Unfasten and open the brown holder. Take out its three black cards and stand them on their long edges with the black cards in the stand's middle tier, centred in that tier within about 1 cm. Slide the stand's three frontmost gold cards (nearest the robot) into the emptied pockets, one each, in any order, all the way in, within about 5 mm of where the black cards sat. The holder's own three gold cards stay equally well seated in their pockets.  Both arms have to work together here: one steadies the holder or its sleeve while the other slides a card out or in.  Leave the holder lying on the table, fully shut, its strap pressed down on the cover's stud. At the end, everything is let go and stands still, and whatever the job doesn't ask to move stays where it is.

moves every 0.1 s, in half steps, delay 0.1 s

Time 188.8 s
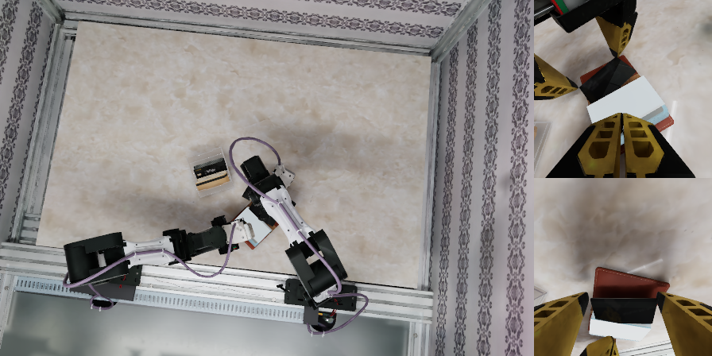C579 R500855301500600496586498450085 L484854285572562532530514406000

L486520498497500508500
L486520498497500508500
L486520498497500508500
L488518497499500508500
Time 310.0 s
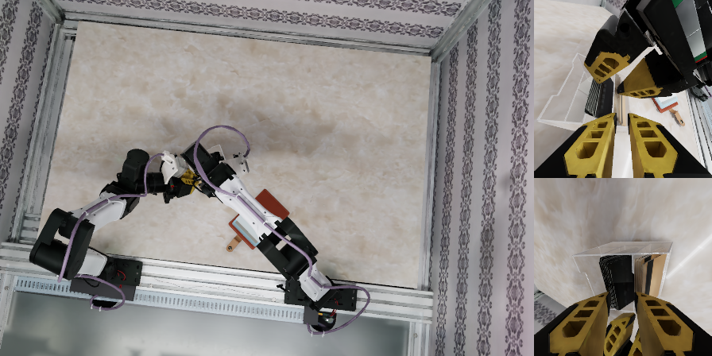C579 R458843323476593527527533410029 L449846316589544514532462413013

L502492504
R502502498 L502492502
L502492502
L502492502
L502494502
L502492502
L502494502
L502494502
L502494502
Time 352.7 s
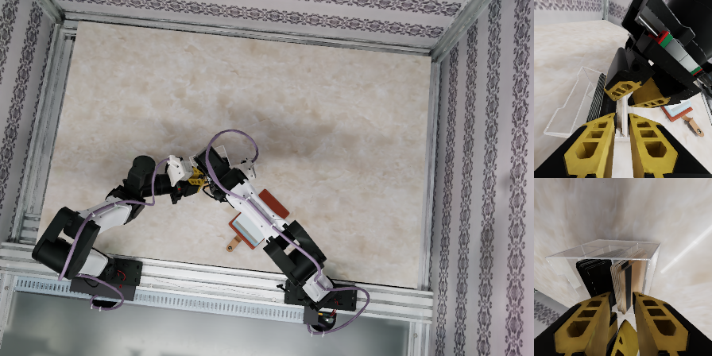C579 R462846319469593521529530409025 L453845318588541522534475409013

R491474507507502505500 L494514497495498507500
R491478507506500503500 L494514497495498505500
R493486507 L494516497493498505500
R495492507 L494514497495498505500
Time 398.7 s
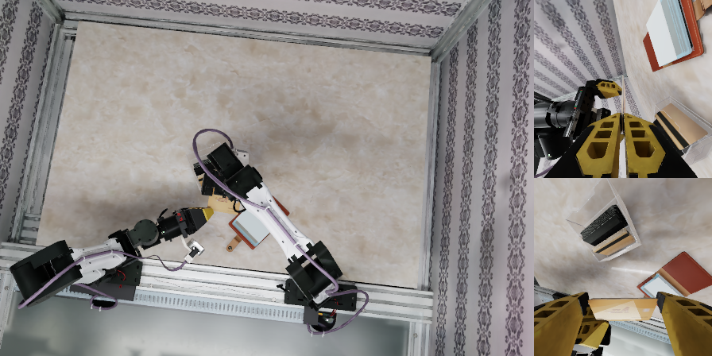C579 R471828305472596501595528489084 L463827291591516539474595520002

L500504496
L500504496
L500504496
L500504496
L498504496
L498504498
L500504496
L500504496
L500504496
L498504496
L500504496
L500504496
L500504496
L500502496
R500498504 L500504496
R501498508 L498502496
R503498510 L498502496
R503496512 L500502496
R504496514 L500502496
R504496516 L498502496
R504496518 L498504496
R502496516 L500502496
R502496516 L500504496
R502496516 L498504496
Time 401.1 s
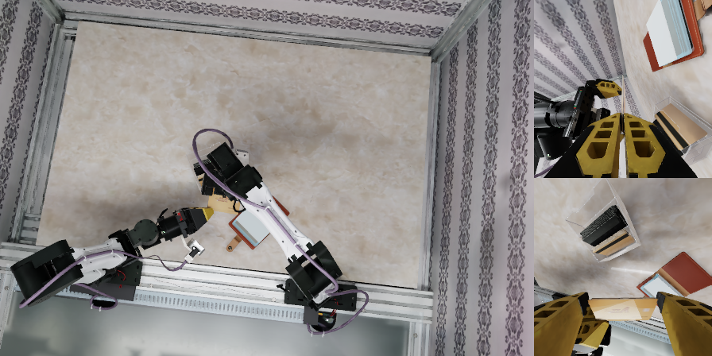C579 R471828306473596501596527489084 L463827291591516539475595520002

R504496516 L498502496
R504496516 L500502496
R504496516 L500502496
R504496516 L498502496
R504496518 L498504496
R505494522 L500502496
R505494524 L500504496
R505494526 L500502496
R505492528 L500502496
R507492527 L499504494
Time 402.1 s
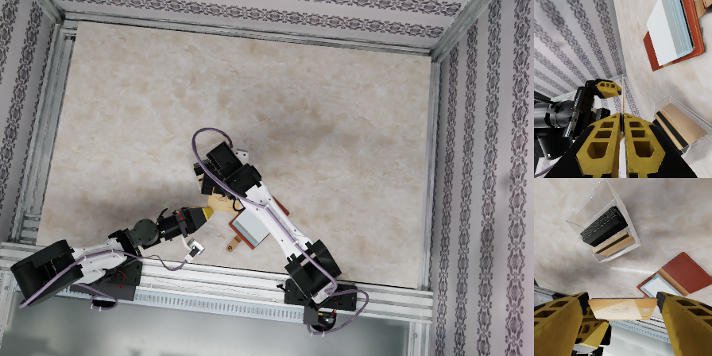C579 R471828306473596500596527489084 L463827292591516539475595520002

R507492527 L499504494
R507494525 L499504494
R507494525504504502500 L499504494
R507494525506504501500 L499506492
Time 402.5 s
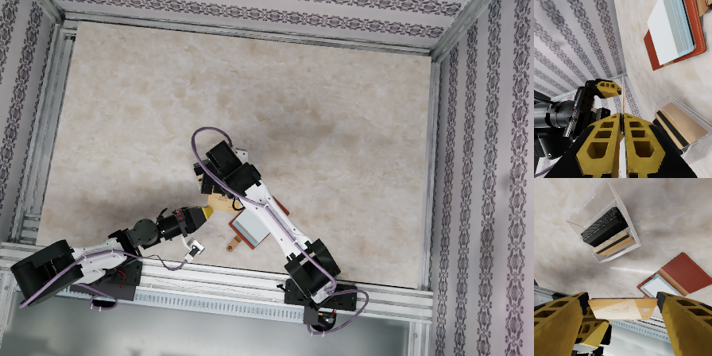C579 R471828306473596500596527489084 L463827292590516540475595520002

R507494525506504501500 L501504492
R507494525506504501500 L499506492
R507494525506504501500 L499506492
R507494525506504501500 L499504492
R508494529506504501500 L499506492
R508494531506504501500 L499506492
R508492533506504501500 L501504492
R508492535506502501500 L501506492
R509492537506502501500 L501506492
R511492537506502501500 L501506492
R506492532 L501504492
R484502498498492504500 L504492500
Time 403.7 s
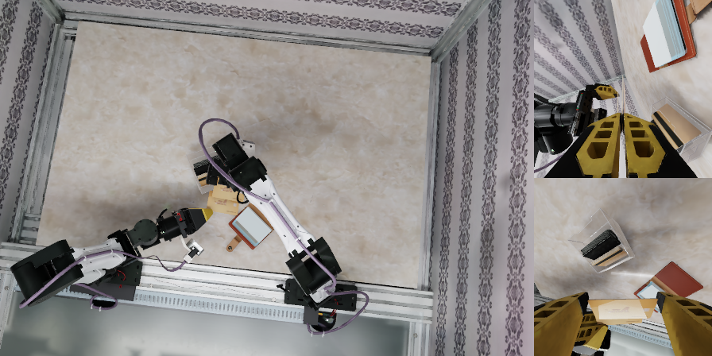C579 R476826313475597506595525484084 L462829291591518538473595518001

R467506480493486505500 L502486504
R465508476491486507500 L502484504
R465508476491486507500 L502484504
R469506474491486507500 L502486504
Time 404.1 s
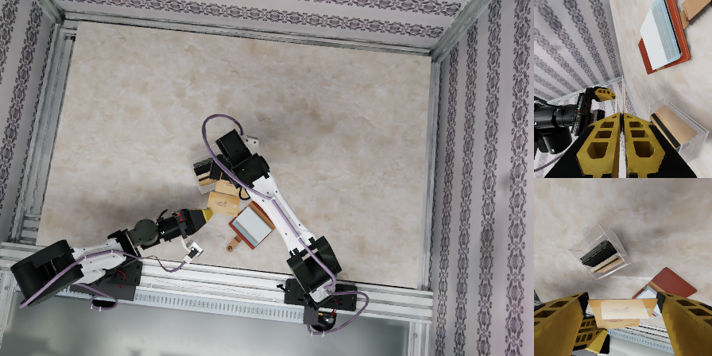C579 R477826315477597508596524484084 L462829290591519537473594518001

R475502479493490507500 L502486504
R484498486493494507500 L503486506
R491498491495498507500 L503486506
R495500493 L502486504
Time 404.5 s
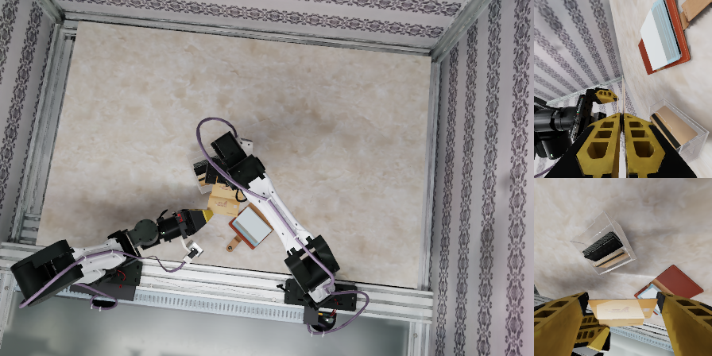C579 R474827313474597505596526488084 L463829290591519537473594518001

R499502494 L502486504
R503502496 L502486504
R504502498 L502486504
R504502498 L502488504
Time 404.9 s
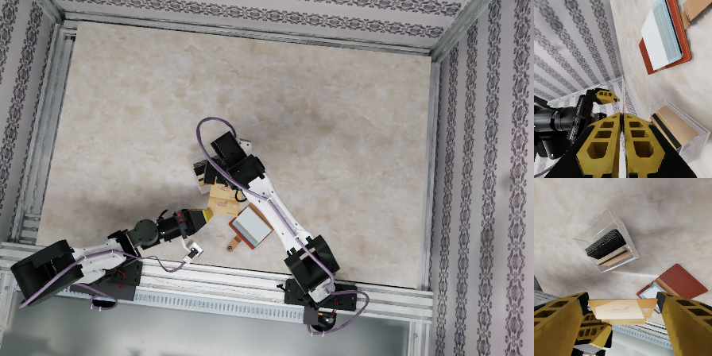C579 R473826313473596504595528488084 L463829290591519537473595518001

R506502497 L502490504
R504502498 L502492504
R504502498 L502496502
R504502500
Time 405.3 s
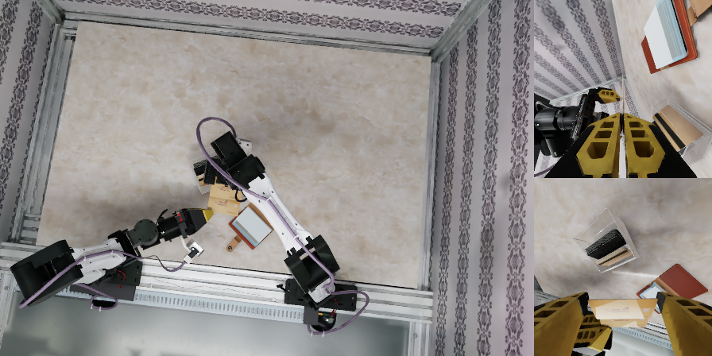C579 R473826313473596504595528488084 L463828290591517537474595519001

R504502498
R504502498
R504502498
R504502498
R504502500
hold
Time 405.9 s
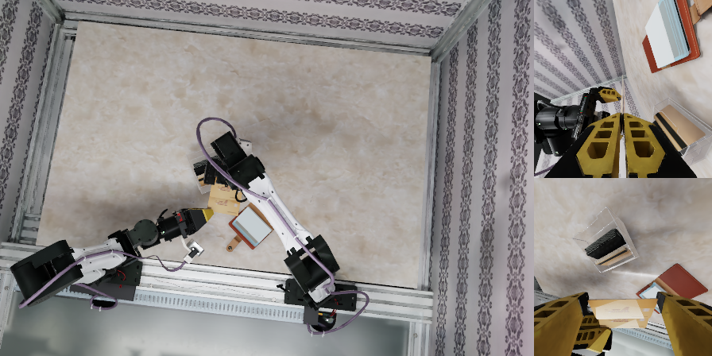C579 R473827312473596504595527488084 L463827291591517538475595520001

hold
L500502500500500502506
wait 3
L498504500
L498504500
L498504500
L498504500
L498504500
L498504500
L498504500
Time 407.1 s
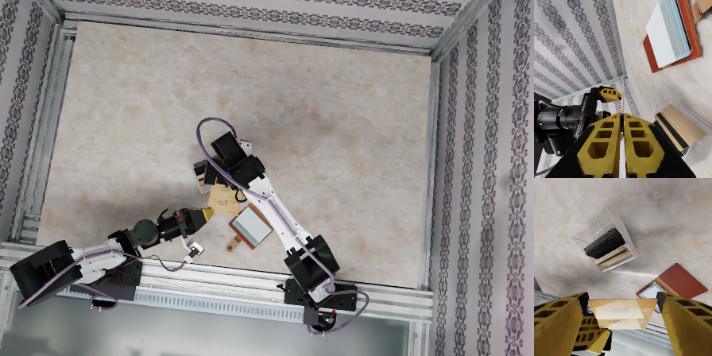C579 R473827312473596503595527488084 L463827291591517538474595520001

hold
hold
hold
hold
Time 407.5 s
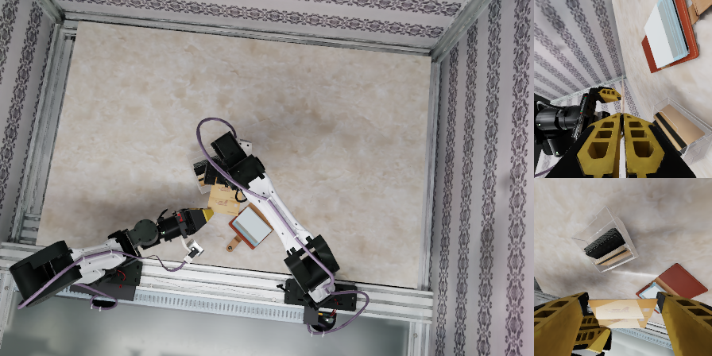C579 R473827312473596503595527488084 L463827290591517538474594520001

hold
R504494500 L500502498
R510490501 L498502496
R512486503 L498504496
R514480502 L495506495
R518478502 L493506495496500498500
R520476502502500500500 L492506497492498497500
R522476501502504498500 L488504503479494494500
R524478499500506498500 L485502510465490492500
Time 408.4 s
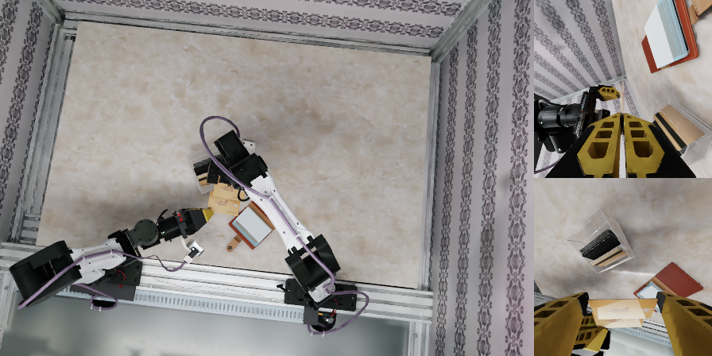C579 R475827313474597502595526485084 L463827290591517538474595519001

R526480499500510496500 L484504514454488489500
R528482497500512496500 L482508520448486490500
R528484497499514494500 L487510522444488491500
R530486496499516494500 L490508519444488491500
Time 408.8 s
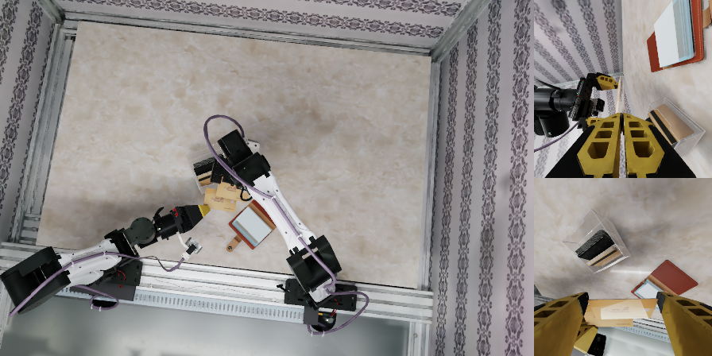C579 R478826312475597502595524482084 L460826293589518541479598501001

R534490496497518492500 L492506515444490489500
R536492494497518492500 L492508513442490489500
R537494493495518493500 L488510516442490491500
R537494491495518493500 L490508517442490489500
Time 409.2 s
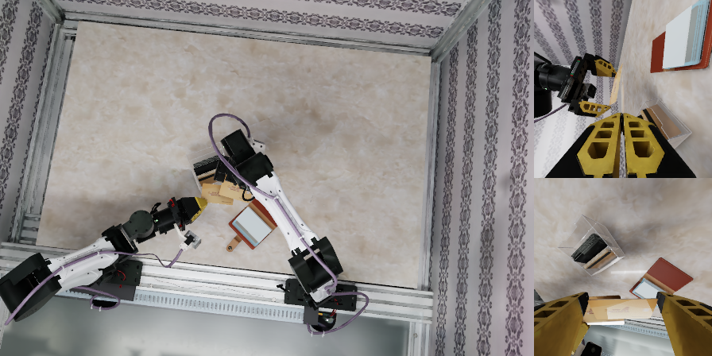C579 R481826312478597502594522475084 L459824298588523543486596478001

R536494494495518491500 L490506521442490489500
R535496492497516490500 L491508523442490489500
R535496490495516491500 L491504525442490487500
R537496489495516491500 L493498525444490487500
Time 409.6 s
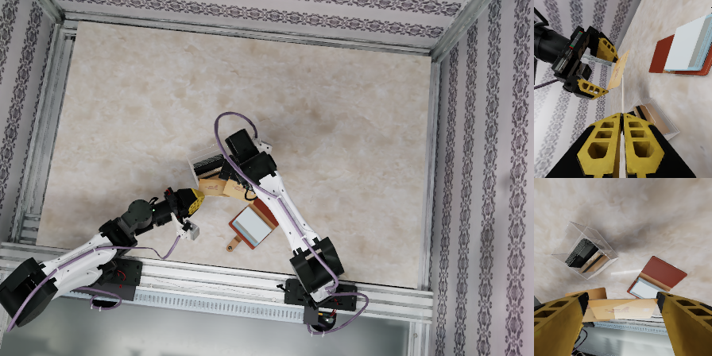C579 R484827312480598501592519467084 L456824303586529543493589454000

R539498487495518491500 L495494527444490485500
R541502485493518489500 L497492529446490484500
R542510481492518487500 L497492529446490482500
R540516481493518489500 L497498527444490485500
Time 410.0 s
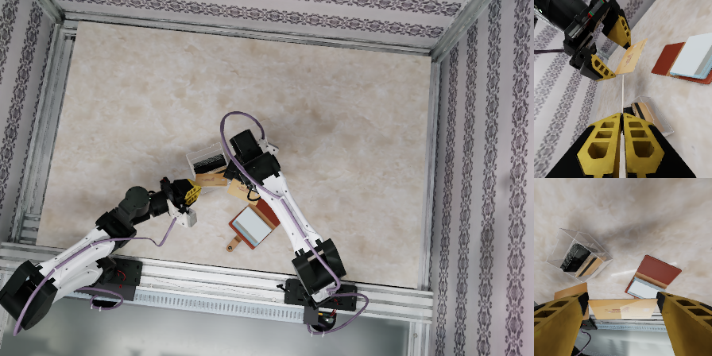C579 R487827312483598500590516460084 L454822309585533542503576435001

R538518479495516489500 L495512523440492487500
R536516482497518490500 L494516521438492489500
R533514486499518492500 L495518523438492489500
R531514490501518494500 L493518523438492489500
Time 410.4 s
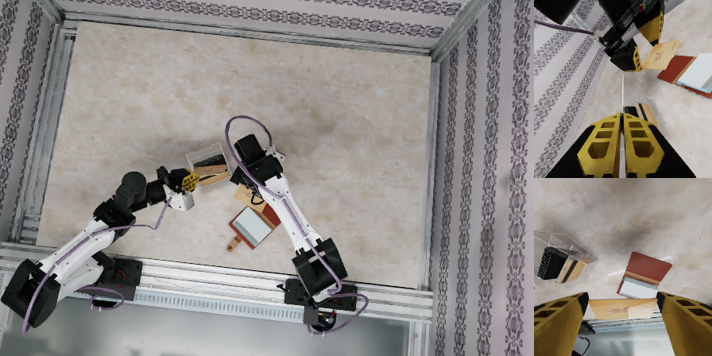C579 R492832307488599495588508453084 L453820316584535541513560421000

R530514496503518494500 L491522527436492488500
R528514501505518493500 L489526529436492488500
R526514501505518493500 L490528531438492487500
R526516501505518493500 L490526531438492487500
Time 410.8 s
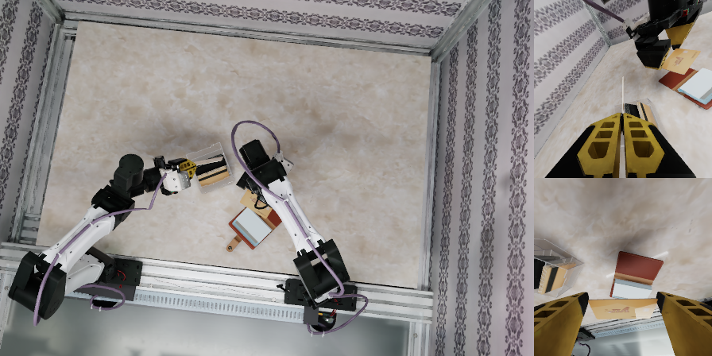C579 R496836304491599493584503446084 L451820323584540538522538410000

R526516501505518493500 L490524531438494487500
R526516501505518493500 L490522533438494485500
R526516501505516493500 L489524529440494485500
R524514501505516495500 L491526523442494487500
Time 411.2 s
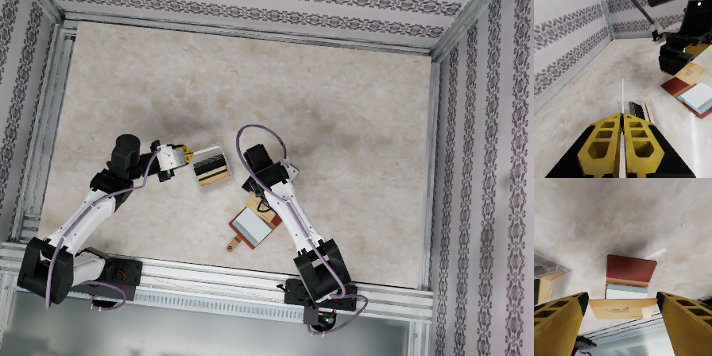C579 R500840302494599491580499440084 L448821332584543534530515406000

R521508504505514495500 L495526513450496490500
R517504506506512497500 L498532504457498491500
R513500508508508497500 L498536500463500492500
R513500508508508497500 L496540500467500494500
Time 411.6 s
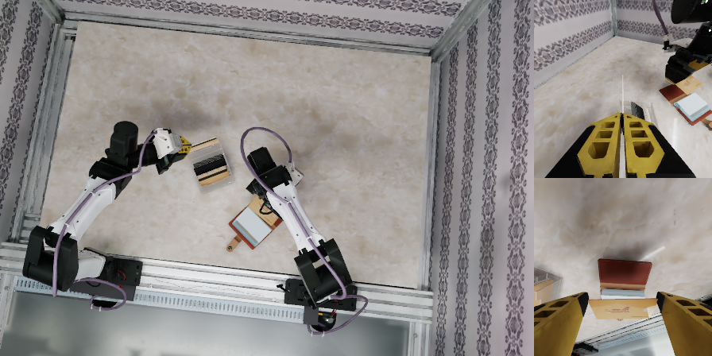C579 R502843301495599490577497436084 L447822336585544530534498406000

R513500507505508495500 L496538500471498493500
R513500507505508495500 L498534500473500493500
R513500507505506495500 L498532502475500493500
R515502506506506497500 L498532504477500495500
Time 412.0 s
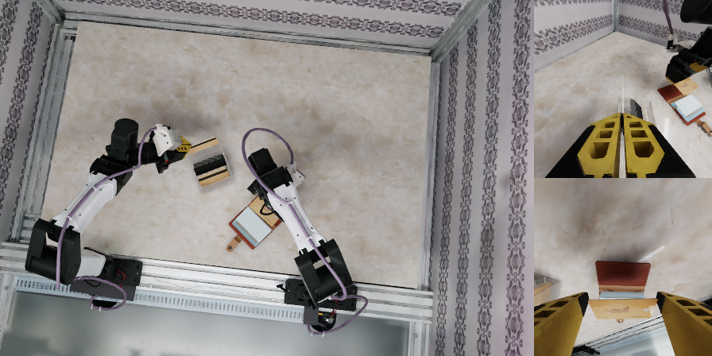C579 R503844300496599491575497434084 L446826337585546527536489407000

R513498507506504497500 L500524502481500494500
R511496509506504497500 L502518500485502496500
R507492509506504497500 L502514500487502495500
R507492509506504497500 L502514500489502495500
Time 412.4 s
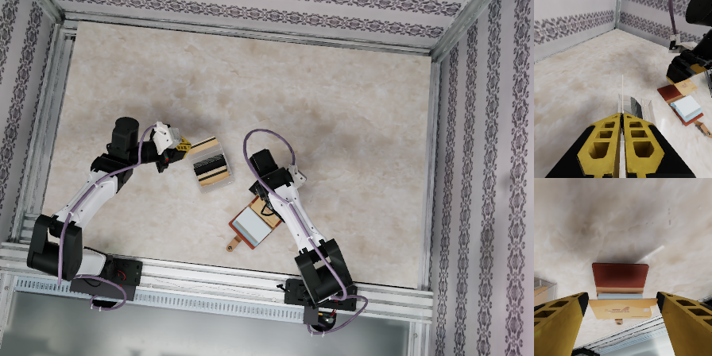C579 R504845300496599490574496433084 L446828337585546526537485408000

R507492509506502497500 L502516498489502495500
R507492509506502497500 L502516498489502495500
R505492509 L500514498492502497500
R503494508 L500506500
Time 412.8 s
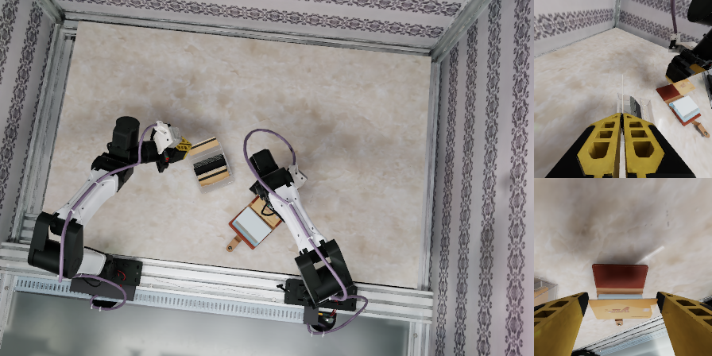C579 R504845300497600491574496432084 L446829337585546524536481409000

R501496506
R498498504
R498498504
R498498504
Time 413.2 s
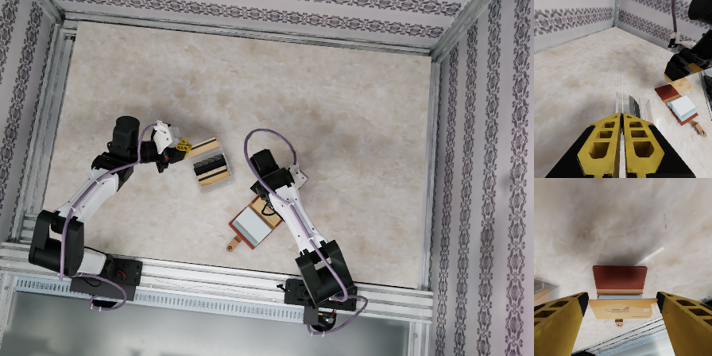C579 R505845301498600492573496432084 L446830337586546523535479409000

R498498504
R498498502
R498498502
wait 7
L496514498
L494528497
L493538495
L496546486
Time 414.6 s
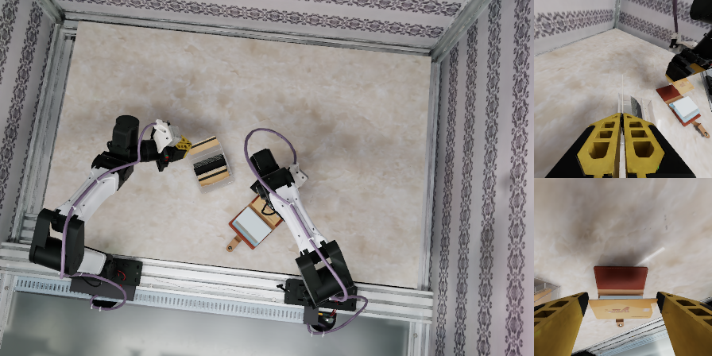C579 R504844301498600493573497432084 L446830338586545524536480409001

L498548482
L498538482
L498532484
L498532482
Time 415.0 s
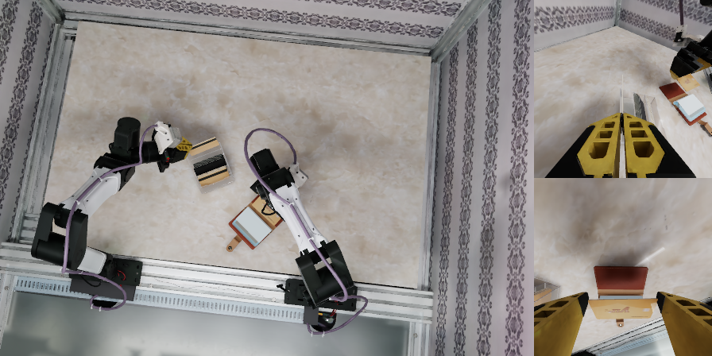C579 R504844301498600493573497432084 L446834338586545524536481409001

L500536480
L499540478494500503500
L499540478494500503500
L500532480494502503500
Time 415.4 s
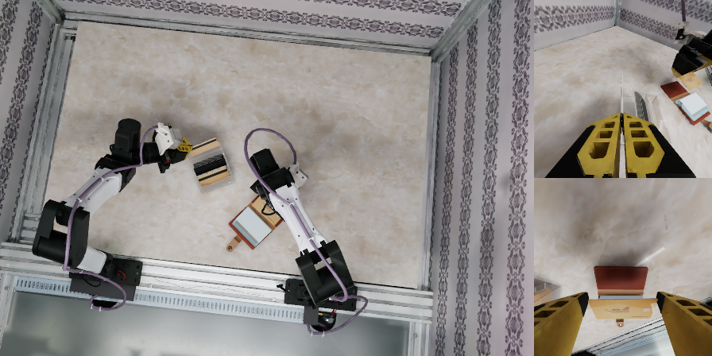C579 R504844301498600493573497432084 L446836338586544525536481409001

L500528482494500503500
L500522482494500503500
L500520480494500503500
L500522480494500503500
